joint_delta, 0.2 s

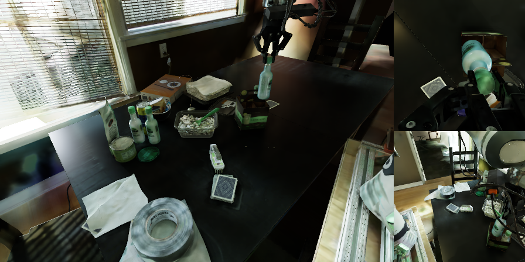R joints -8 0 -22 -128 -2 127 20, 450 -255 297, -3 0 -100, 73 68 -3, 26. Camera 186 498 531, 52 -62 -59, -78 -62 -4

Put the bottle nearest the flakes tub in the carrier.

R500504500484515536500475
